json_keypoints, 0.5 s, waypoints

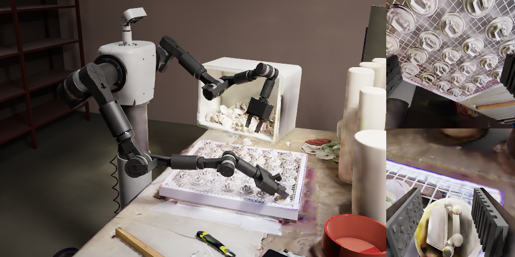R 809 -205 106, 78 28 -56, 34 -94 1, 40. L 599 132 251, -26 -27 -93, 71 -70 0, 80. Camera 939 -1679 911, -32 88 -34, 94 34 0
{"right": {"points": [715.3, -238.6, 173.6, 798.6, -177.0, 106.1, 819.0, -233.2, 106.6]}, "left": {"points": [629.7, 163.7, 362.6, 634.1, 96.5, 251.4, 563.0, 166.8, 251.1]}}

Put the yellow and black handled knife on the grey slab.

{"right": {"points": [693.5, -255.4, 327.4, 765.6, -197.1, 243.1, 779.7, -267.9, 237.3]}}
